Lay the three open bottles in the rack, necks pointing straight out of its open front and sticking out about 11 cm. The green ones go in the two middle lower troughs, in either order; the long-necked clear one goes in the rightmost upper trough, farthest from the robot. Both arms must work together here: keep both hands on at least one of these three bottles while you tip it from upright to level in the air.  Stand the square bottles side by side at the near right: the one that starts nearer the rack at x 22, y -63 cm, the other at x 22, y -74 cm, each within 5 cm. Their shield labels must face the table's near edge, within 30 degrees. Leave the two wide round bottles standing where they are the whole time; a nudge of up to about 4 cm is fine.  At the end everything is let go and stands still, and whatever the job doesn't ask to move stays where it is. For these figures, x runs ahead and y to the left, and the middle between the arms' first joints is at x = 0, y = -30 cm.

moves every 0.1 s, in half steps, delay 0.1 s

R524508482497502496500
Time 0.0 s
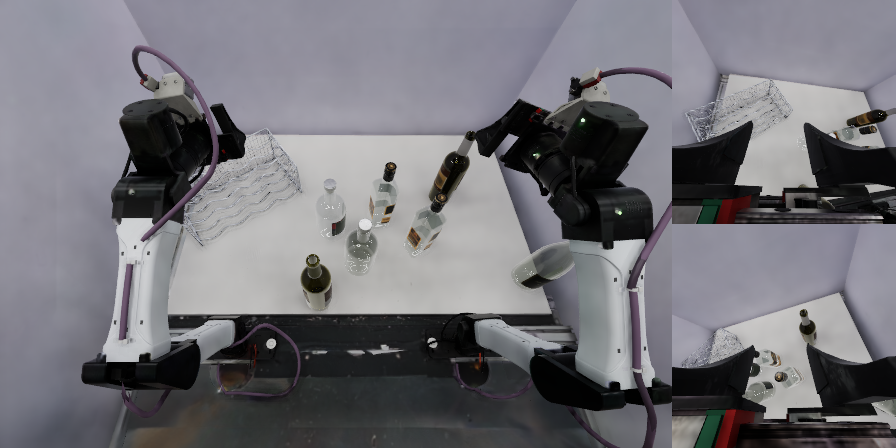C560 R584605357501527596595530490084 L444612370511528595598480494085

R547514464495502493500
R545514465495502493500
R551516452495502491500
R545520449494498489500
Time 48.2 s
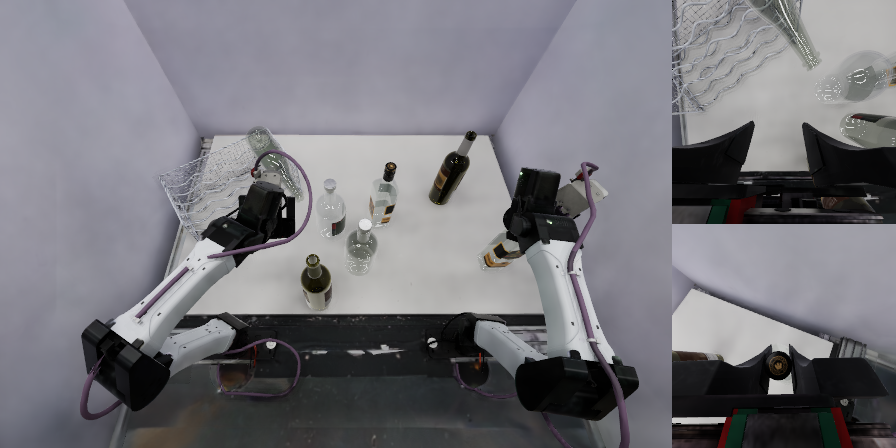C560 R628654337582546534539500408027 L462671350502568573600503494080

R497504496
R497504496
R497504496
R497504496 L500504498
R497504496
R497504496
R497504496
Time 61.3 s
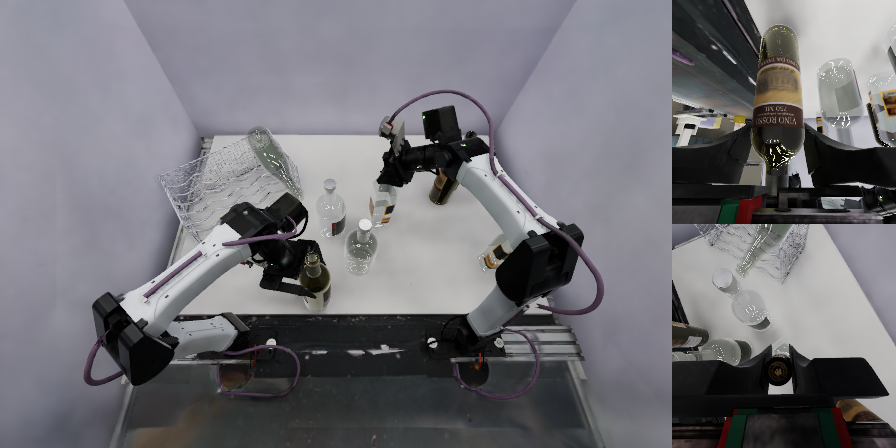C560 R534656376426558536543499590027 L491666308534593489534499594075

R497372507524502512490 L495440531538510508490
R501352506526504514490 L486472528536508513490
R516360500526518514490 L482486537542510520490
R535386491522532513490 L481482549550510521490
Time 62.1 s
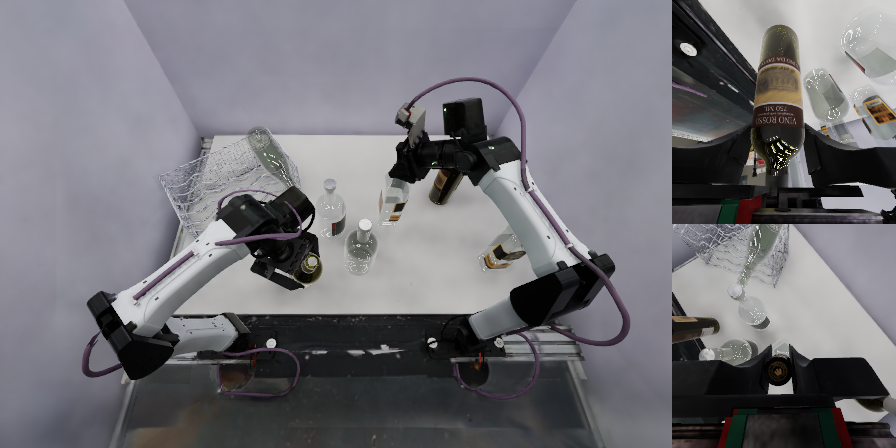C560 R541642369434556550560499580027 L485665313513599511547485587075

R572434507524560512490 L482480582568512524490
R574434509526562514490 L479486584568510524490
R574434507526562514490 L476490581565508524490
R574434505528562514490 L475488577562506521490
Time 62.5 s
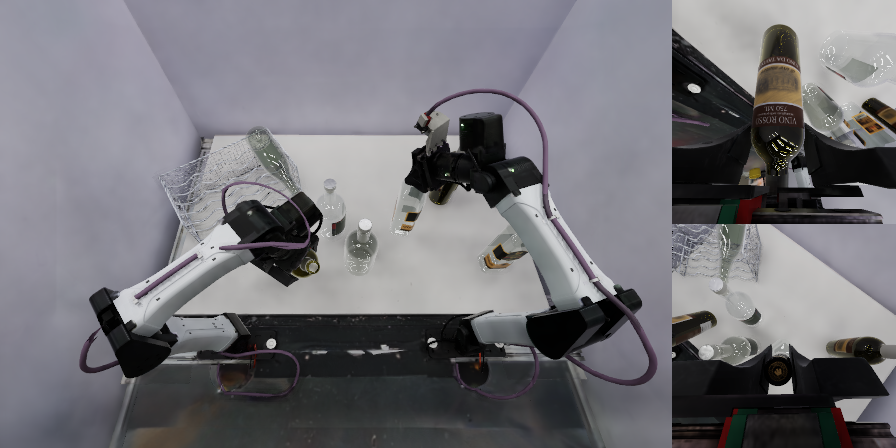C560 R552642362452558566581499559027 L481669320499595531560476576075

R576436504528562514490 L484474567554504512490
R576438504528564514490 L493464558545500503490
R578442504526564512490 L500458551538498496490
R577446502526566512490 L501458546534496495490
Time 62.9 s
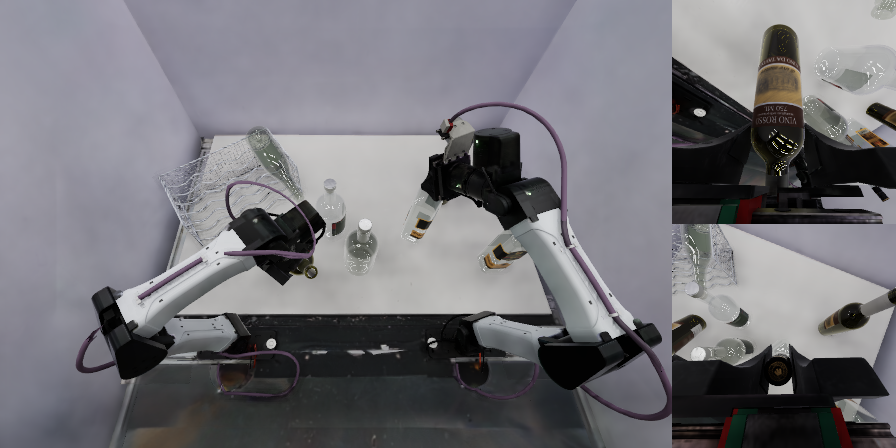C560 R561641358468557576592499539027 L479671322494592539565474572075

R579452498524564510490 L501460542534496495490
R580460492522564511490 L501460542532494495490
R581466487520566509490 L500462538530494495490
R581470485520566509490 L499472533524494496490
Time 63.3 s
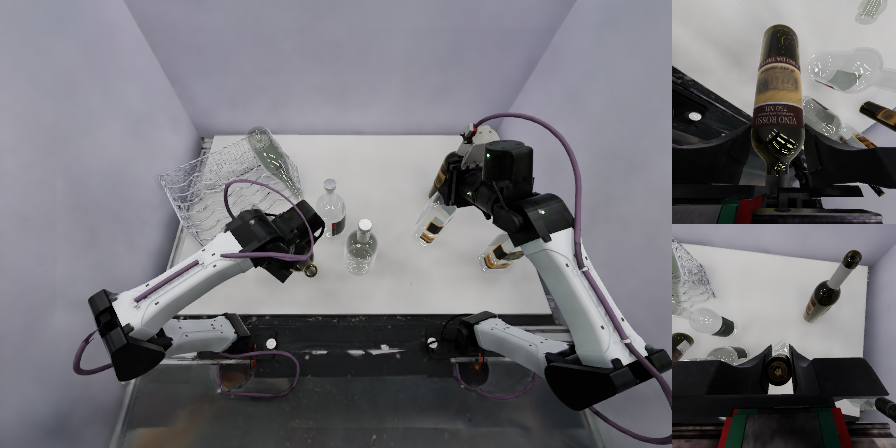C560 R571641353489555583599500513027 L479669324496590544564469570075

R582474483519566507490 L498480527516496500490
R582478481519566507490 L499486518510496500490
R584484479519566505490 L500492510506498501490
R584488479519568505490 L499494506
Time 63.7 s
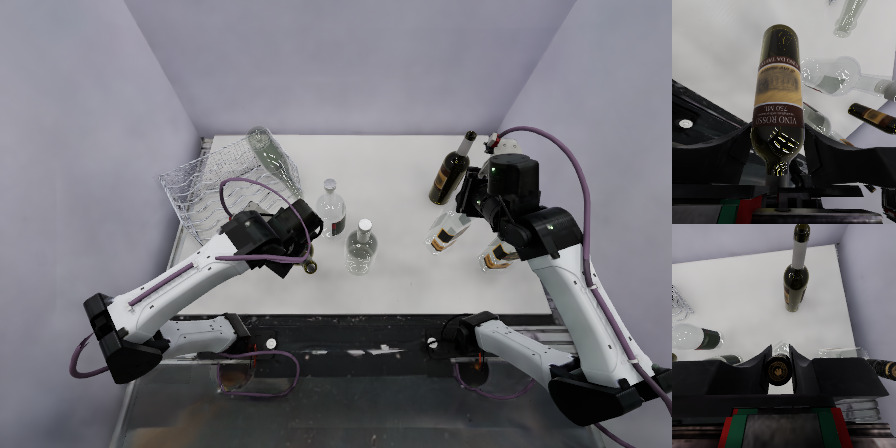C560 R581643347511556582599501486027 L479666327495586551563463568075

R585494477519568503490 L501494504
R585500477519570503490 L502496502
R580510480518564501490 L504496501
R573514485518558499490 L504496501
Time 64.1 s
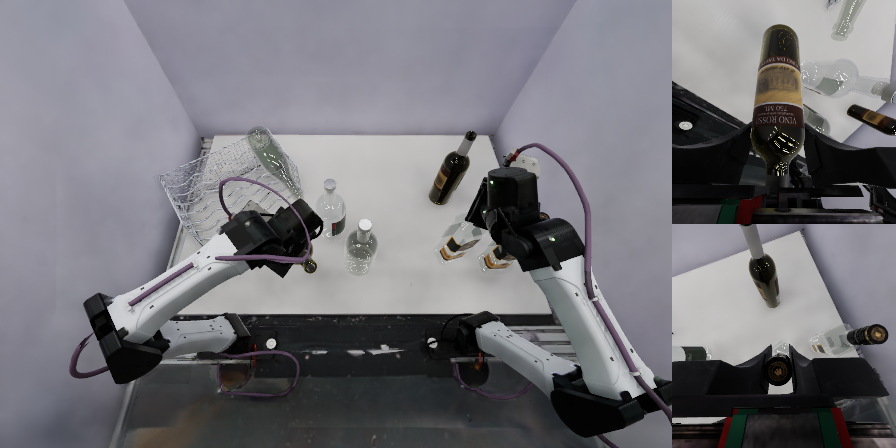C560 R589647341531556577592501462027 L479666328495585552563463568075

R562508492518548499490 L502496502
R546504499516536498490 L502496502
R533498505514526496490
R526496508512520496490
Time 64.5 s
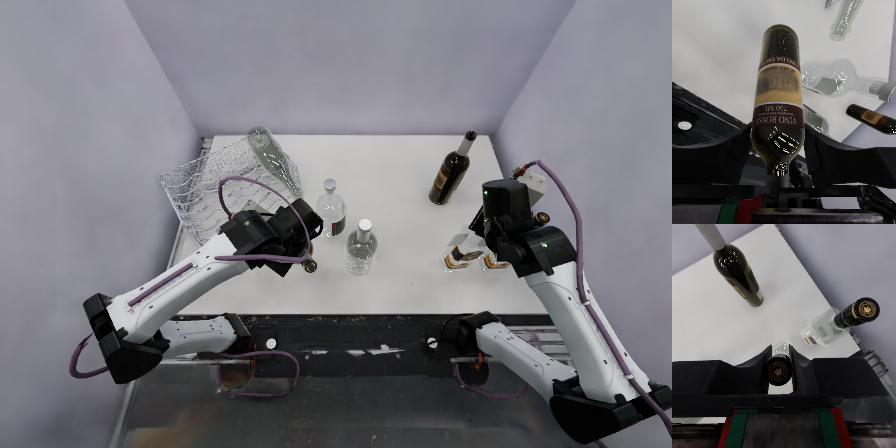C560 R595654338542558570585501448027 L479666328495585552563462568075

R522494509511516494490
R522488511511514494490
R522490509509514495490
R519496507505512493490
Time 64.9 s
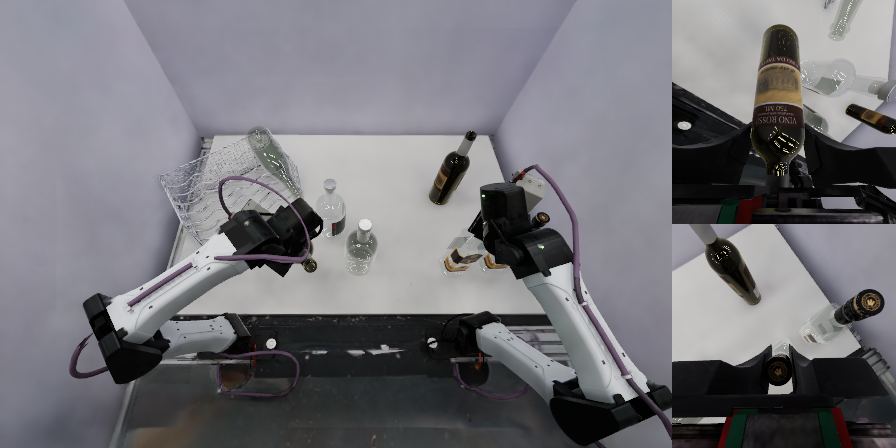C560 R595656337543558569585501447027 L479665328495585552563462568075

R519500505503512493490
R519506503501512494490
R518508501499510492490
R519508503499510492490
R519508503499510492490
R519508503499510492490
R519508503499510492490
R519508503499510492490
R517508503499510494490
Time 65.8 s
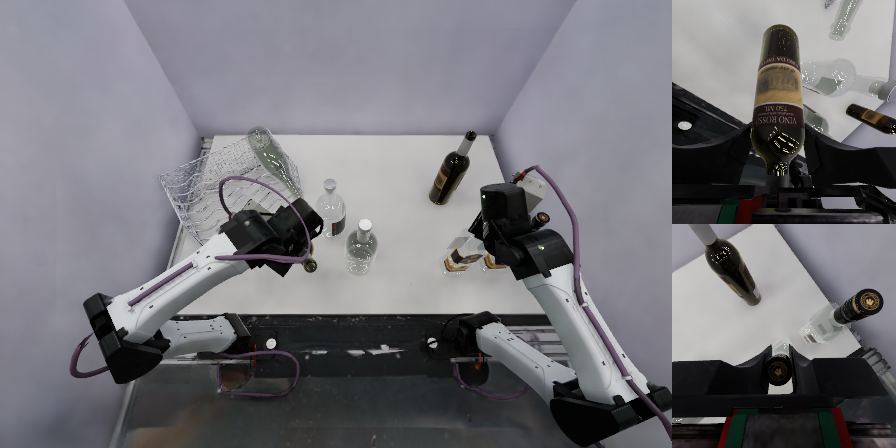C560 R595656337543558569584501446027 L479666328495585552563462568075

R514508502497508494490
R512506500497506494490
R508506497497504496490
R505504495
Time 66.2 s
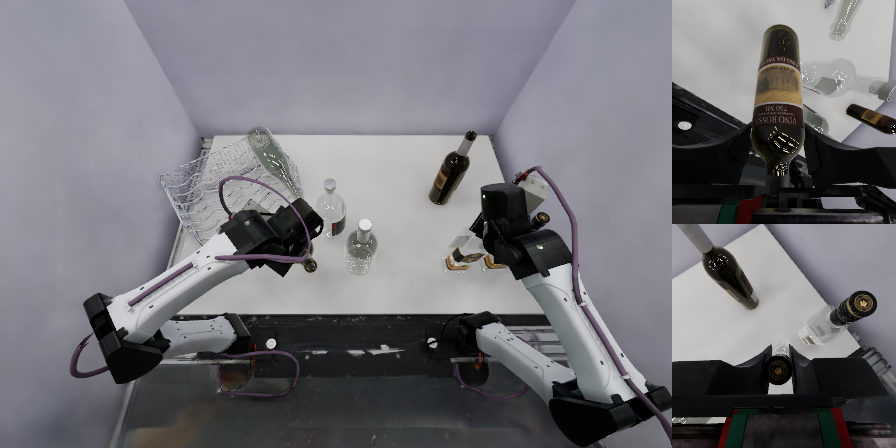C560 R597656338547556568582501443027 L479666328495585552563462568075

R503504495
R501504496
R501504496
R501504496
R501504496
R501504496
R499504496
R499504496
R499504496
R499504496
R499502496496500499538
R499502494496500499538
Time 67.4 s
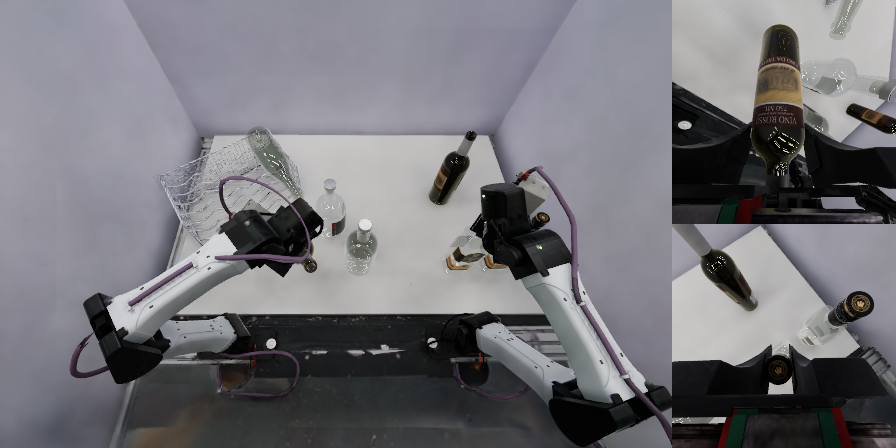C560 R597656337548556568582501442028 L479666328495585552563462568075

R497500492496498499535
R490488502
R476462488509496505500
R461438474513496506500
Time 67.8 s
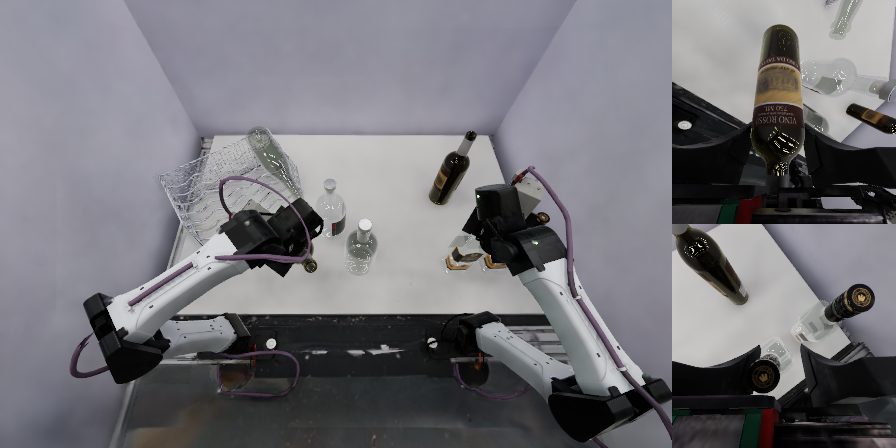C560 R598659335550559563581493442064 L479666328495585552563462568075

R461430468513498506500
R462418463515504508500
R470418460513508508500
R474430466511510508500
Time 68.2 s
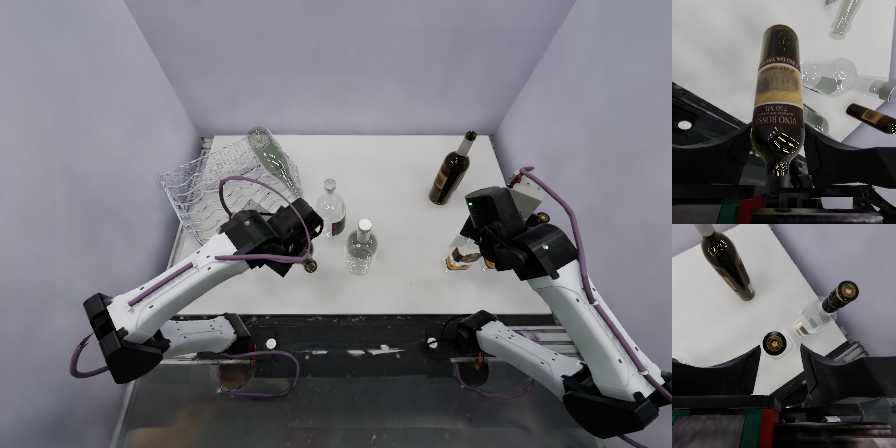C560 R592650330548558566584493446064 L479666328495585552563462568075

R485426492514510502500
R496422515516512498500
R499408531521510495500
R489414556525506494500
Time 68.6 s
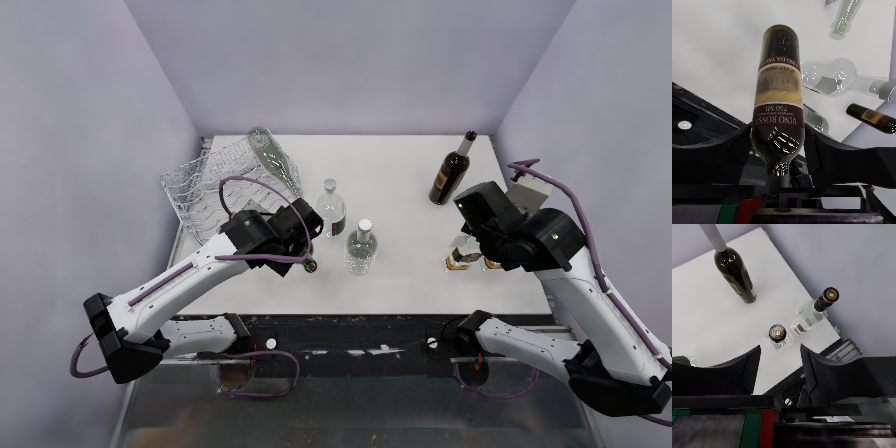C560 R590639329552554566582491443064 L479666328495585552563462568075

R483430571527504490500
R480442582527504490500
R472458593531502491500 L497510505505502505490
R467470600534504495500 L493518509510504511490
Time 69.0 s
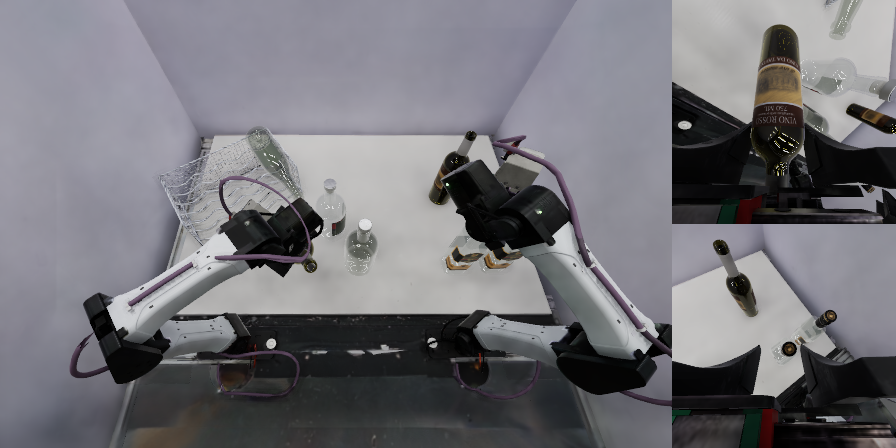C560 R588635338557547567580485442064 L479666328495585552563462568075

R463482601534504497500 L488528514515506516490
R463502599532504495500 L479542521522508523490
R464516597532504495500 L471552525527508530490
R468516584532504499500 L469548525529508530490
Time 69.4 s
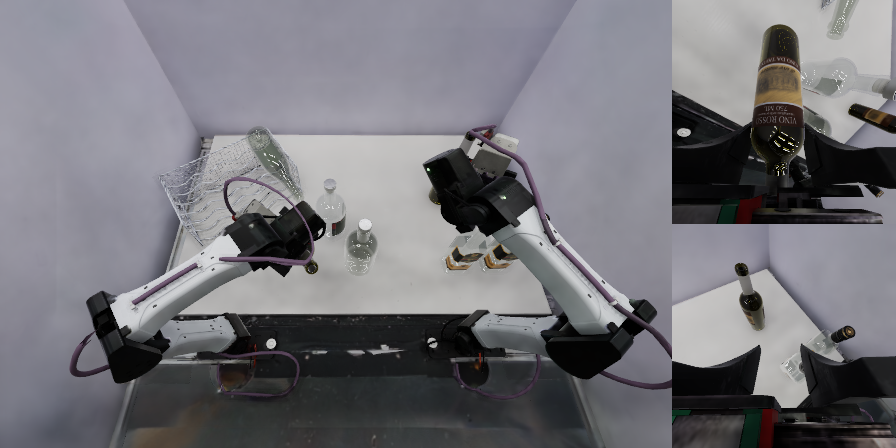C560 R584638350561537570578483440064 L479669329493583555567463564075

R472518581535506501520 L468540531535508529490
R472520579535506503520 L467536535539510530490
R476516568533506503515 L467528534537508527490
R478526564531506503500 L463532536539508530490
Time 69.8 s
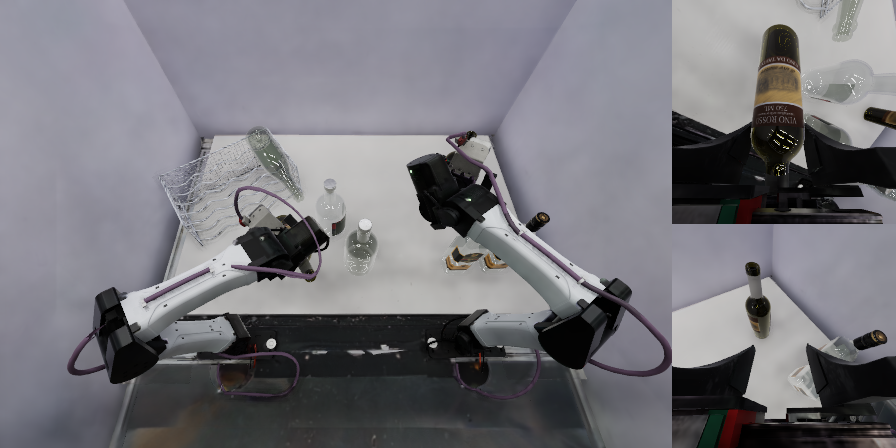C560 R581648360565528570576481437083 L476678332487575565577466555075

R480528564533506505500 L464532540542508534490
R484516551531504507500 L467524535537504529490
R486522553531504507500 L465526536539504532490
R486524553533504507500 L463526538544504534490
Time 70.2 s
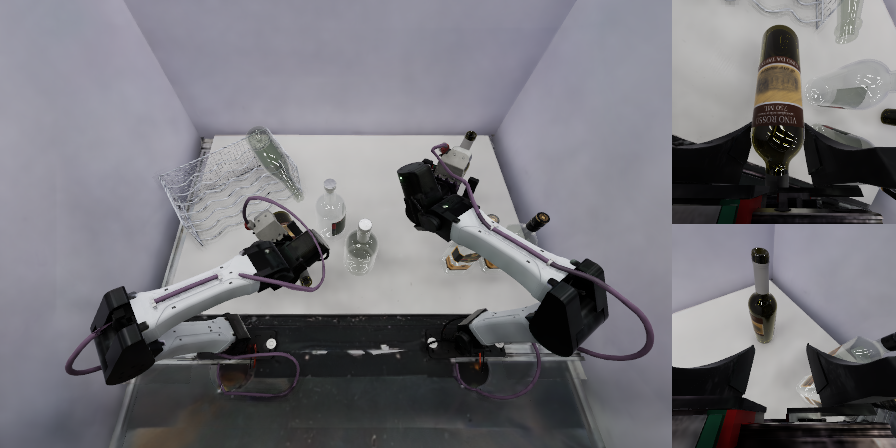C560 R580657366568522570573481435083 L473684335483566573583470547075

R486536555533506507500 L459538537549506541490
R487546557531506505500 L455542533549506545490
R485540557533504507500 L457534535549504543490
R486534555536504509500 L459528537549500539490
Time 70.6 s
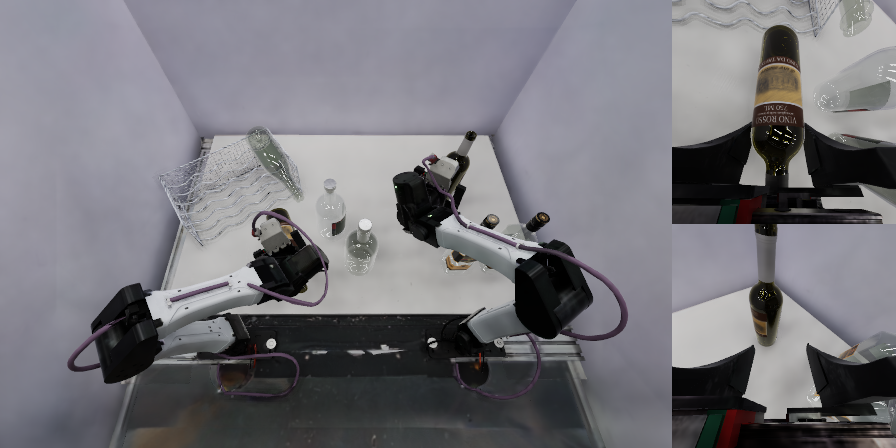C560 R580668371571516569571481432083 L470693337480554582590478537075

R488528552536504509500 L459522539544496534490
R488526551536504509500 L459518535541494530490
R488504540534500511500 L466502528534492521490
R490500538532500511500 L466494526531490515490
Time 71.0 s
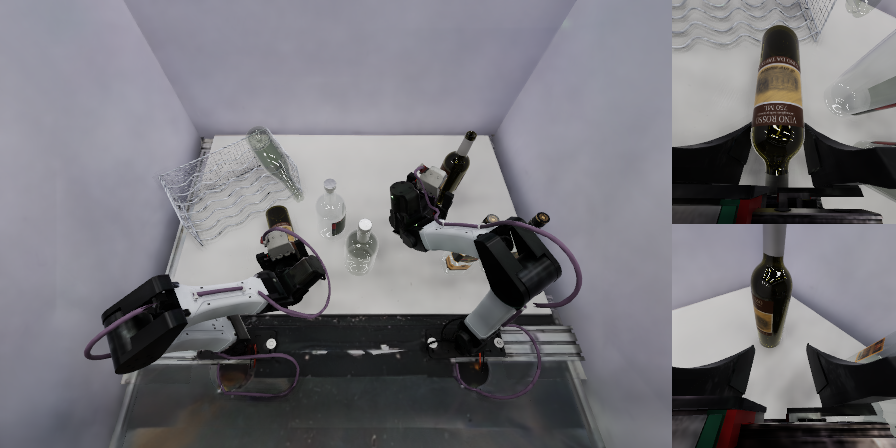C560 R580681376574509567567482428083 L467701341479539589595489528075

R491492534532498511500 L461490524526488512490
R491496536530500512500 L455496521524486512490
R490500530524498508500 L450500514518486513490
R494494529522496509500 L455500507516486512490
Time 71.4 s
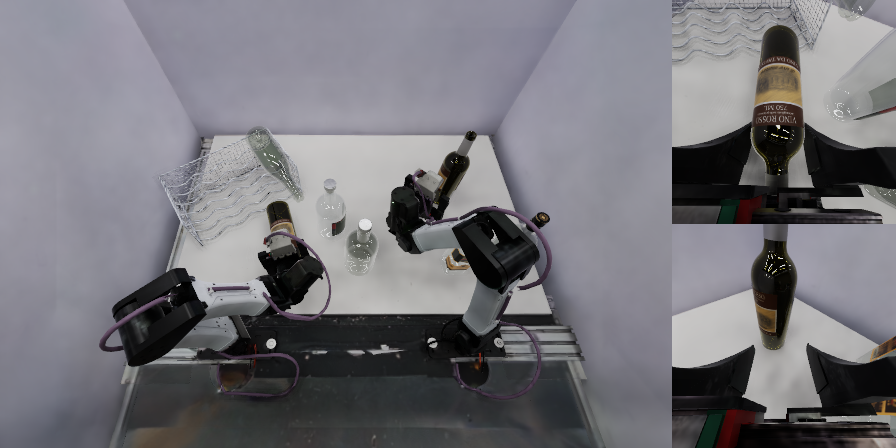C560 R580685379575505566566486426083 L466702344478533592596491526075

R496486529522496511500 L458496506515486508490
R498486529522494511500 L460496504515486506490
R497488531520494509500 L458500502513486506490
R493490531517492507500 L456500501511486506490
